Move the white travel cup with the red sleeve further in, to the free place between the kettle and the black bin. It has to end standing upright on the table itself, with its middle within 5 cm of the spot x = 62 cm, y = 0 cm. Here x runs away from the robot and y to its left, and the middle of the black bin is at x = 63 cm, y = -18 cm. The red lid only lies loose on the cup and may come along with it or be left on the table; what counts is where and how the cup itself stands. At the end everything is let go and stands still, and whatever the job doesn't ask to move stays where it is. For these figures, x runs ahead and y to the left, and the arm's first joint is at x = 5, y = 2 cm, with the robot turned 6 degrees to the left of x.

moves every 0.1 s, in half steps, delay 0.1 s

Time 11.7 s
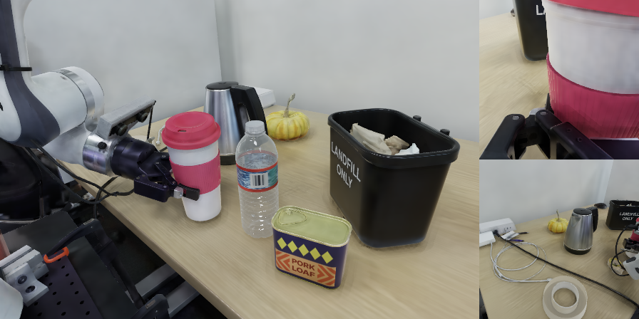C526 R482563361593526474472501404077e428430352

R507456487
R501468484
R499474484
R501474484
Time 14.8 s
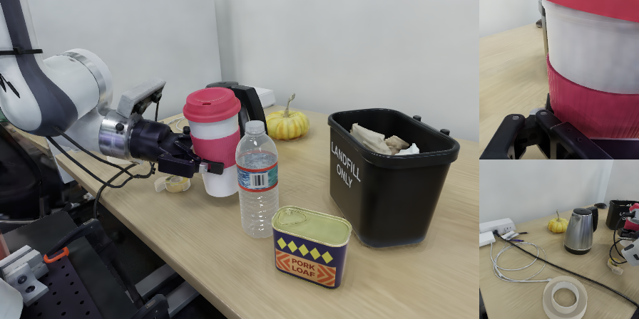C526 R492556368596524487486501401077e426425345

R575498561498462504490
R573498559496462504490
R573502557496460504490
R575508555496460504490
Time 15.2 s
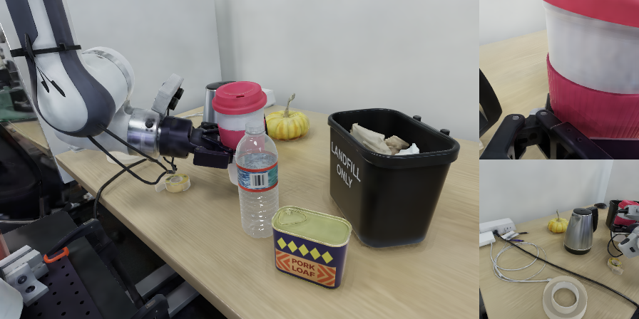C526 R504556377597524504504502400077e430425343

R572512553496462502490
R564522544496466502490
R553532537498470504490
R539538532498474504490
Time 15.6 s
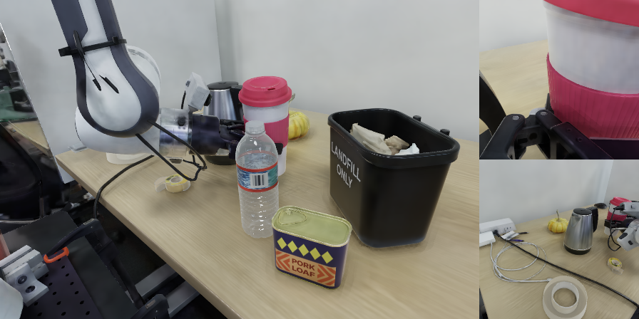C526 R516556384595523520521500402077e435426341

R526534526499480506490
R514536521499486506490
R507534517501490506490
R503534514502490504490
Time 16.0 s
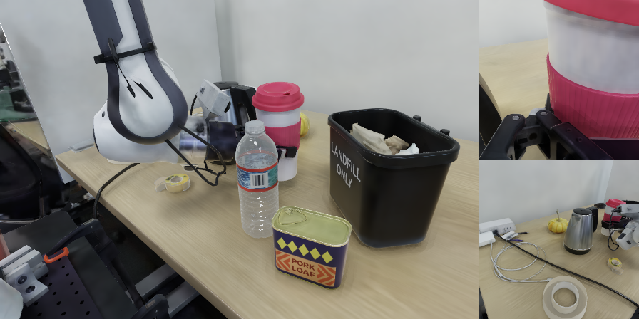C526 R521560386593524527528499404077e440429342

R501532512502492504490
R501526510502492504490
R501524508502494502490
R499522508502494502490
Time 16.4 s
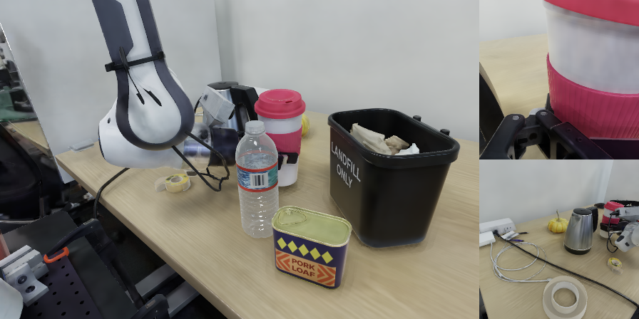C526 R521563387592525529530499405077e442431344

R499524506502494500490
R497518506502494500490e503512516
R497512506502494500490e501510514
R497506508502494500490
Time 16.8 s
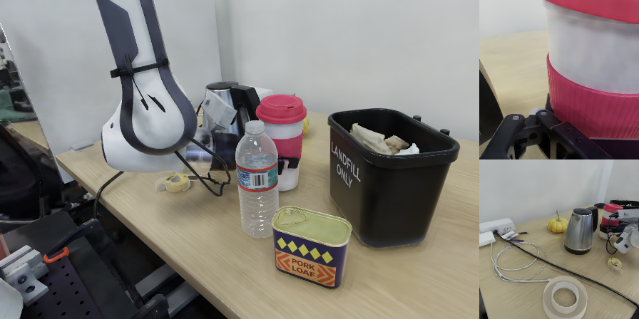C526 R522566386592526528529499404077e443433346

R493504511502494500490
R491504513502492500490
R491504513502492500490
R491504511502494500490
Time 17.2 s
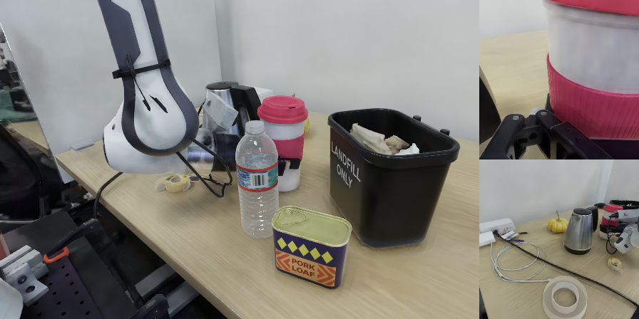C526 R522566387592525529530499405077e443433346

R493504505
R494504501
R496504500
R496504498
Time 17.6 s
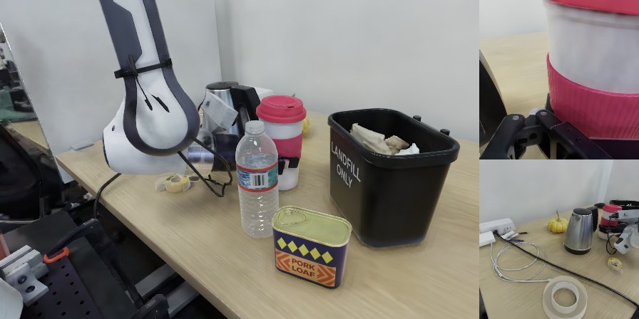C526 R522566388592525531532500405077e443433347

R496504498
R496504498500500502514
R496504498500500502513
R475498490500504502513
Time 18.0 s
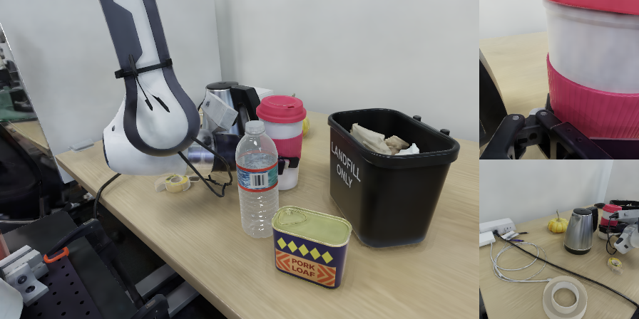C526 R522566388592525531532500405081e443433347

R453490484500508502506
R434474478500514500500
R428460477500518498500
R430452480500518498500
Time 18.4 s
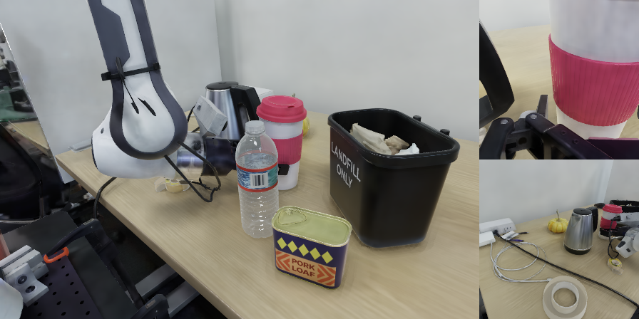C526 R515568386592527529530500405090e441433348

R445450481500514496500
R458450480498512496500
R468452479498512496500
R474456482498512496500
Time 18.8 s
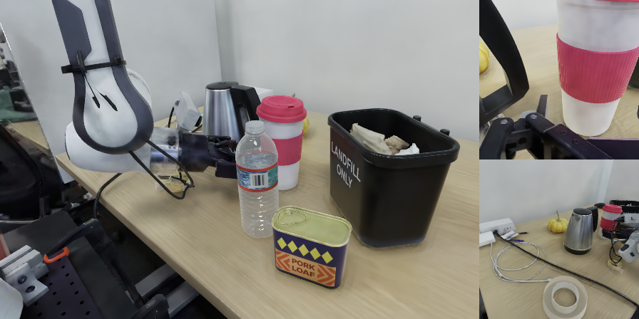C526 R507565385593527525526502403090e436430347

R477458486496510496500
R479462488496510498500
R481462490496508498500
R481464490496508498500
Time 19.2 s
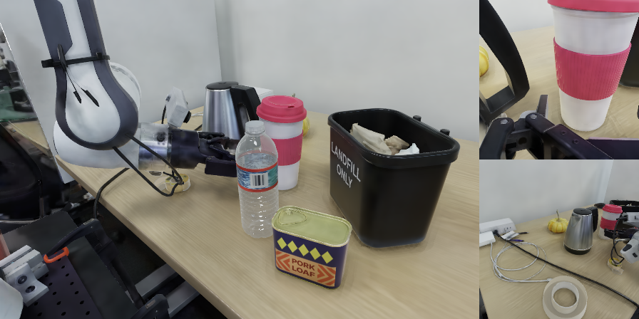C526 R503563384594526522523502403090e433428346

R481464490494508497500
R485468491494508497500
R489470493494506497500
R495474493494506497500
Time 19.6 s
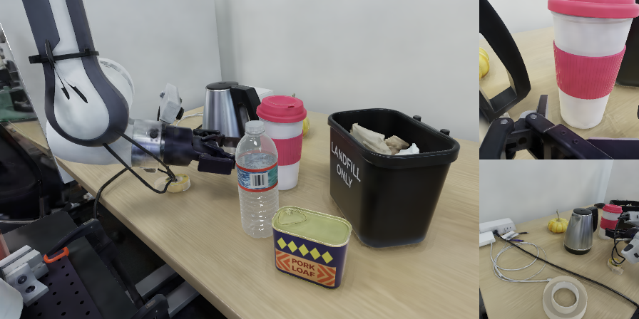C526 R501561383594526521521502402090e431426345

R497476492494506497500
R499478494494506497500
R499478494496506498500
R498480496
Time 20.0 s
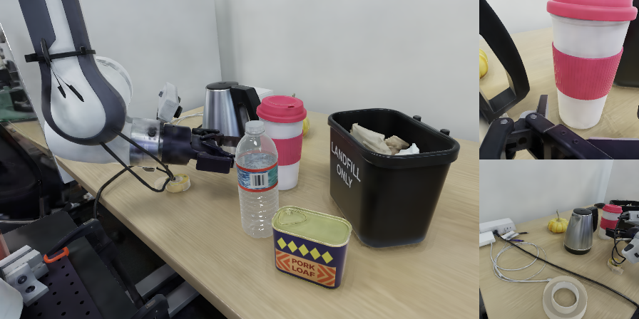C526 R501560383595526520520501402090e430426345

R498484496
R498492496
hold
R500504498
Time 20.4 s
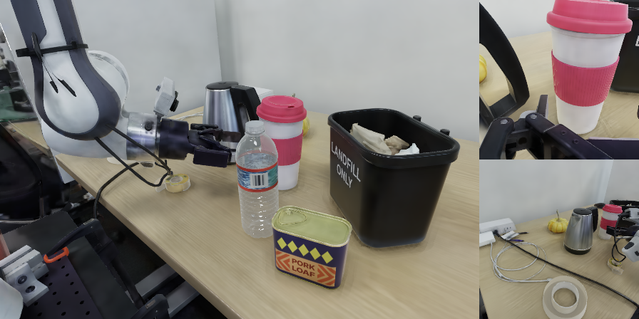C526 R500557383595525518519500402090e429424343

R502506500
R502506500
R502506500
R502506500
R502506500
R502506500
R502506502
R502504502
R502504502
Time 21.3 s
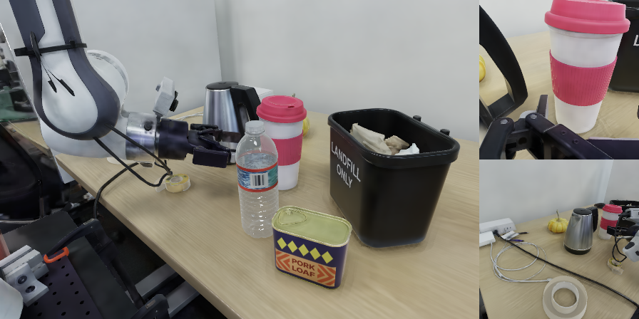C526 R500557382595525518518500402090e429424343

R502504504
R502504504
R502502504
R502502502
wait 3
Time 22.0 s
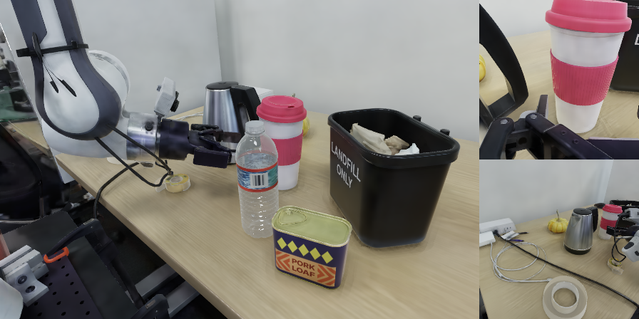C526 R500558382595526518518500402090e429424343

hold
hold
hold
hold
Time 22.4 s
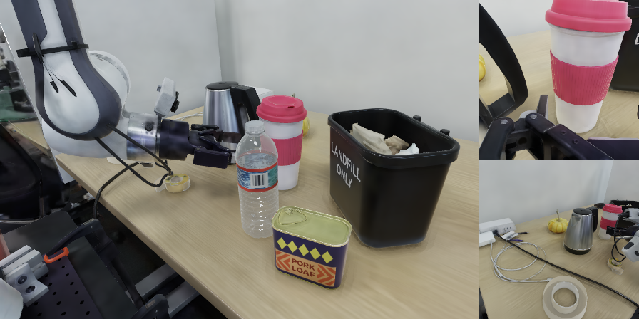C526 R500558382595526518518500402090e429425343

hold
hold
hold
hold
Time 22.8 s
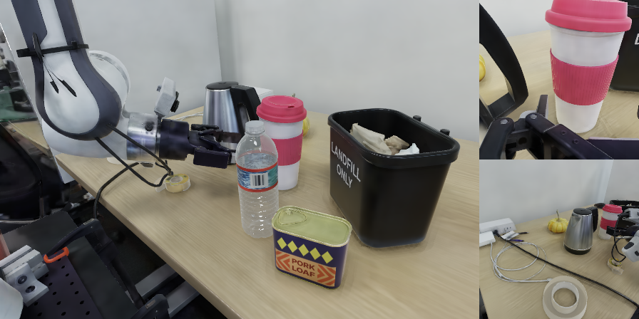C526 R500558382595526518518500402090e429425343

hold
hold
hold
hold
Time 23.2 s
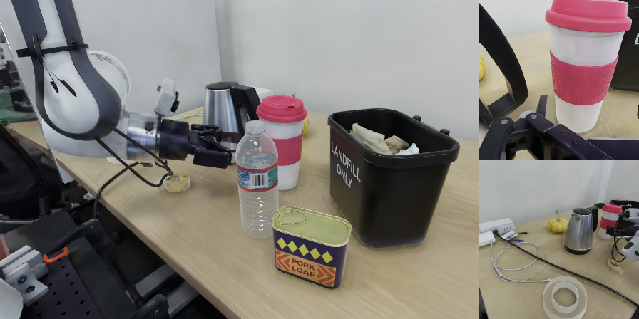C526 R500558382595526518518500402090e429425343

done
